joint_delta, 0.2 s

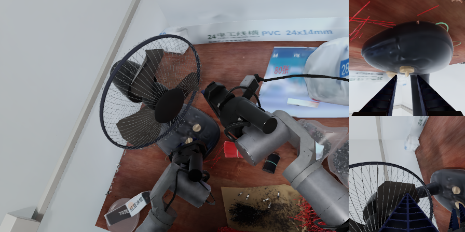R joints -66 -25 49 -74 -62 25 -4, 562 148 276, 58 73 -35, -22 -28 -94, 0. L joints -17 6 -18 -99 -32 75 -148, 469 239 77, 60 38 -70, -54 84 0, 41. Camera 174 -180 984, 35 46 -82, 31 -88 -36

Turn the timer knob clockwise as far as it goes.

L496499501527497480485498
